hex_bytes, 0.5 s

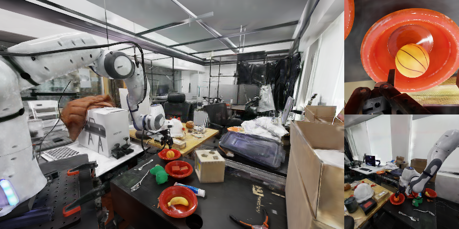R -44 446 954, 17 96 24, -76 -3 65, 78. Camera 558, 0 20 98, 100 0 0

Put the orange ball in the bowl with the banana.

7FC8028288008008001B1
